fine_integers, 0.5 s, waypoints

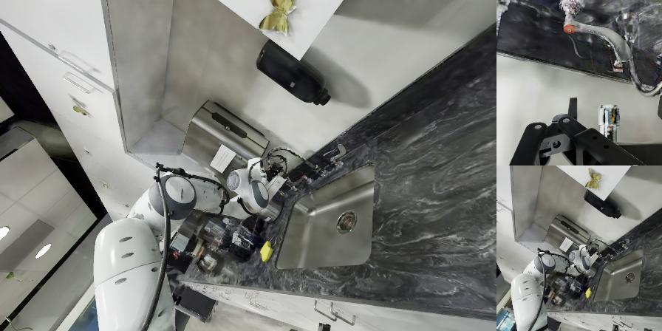R 763 349 195, 70 39 -60, -51 86 -4, 80. Camera 125 -446 484, 59 79 -13, 36 -41 -84
76337,34913,19458,-6116,21350,2579,7985

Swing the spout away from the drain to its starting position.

69944,30725,19927,-5506,22174,2493,8776
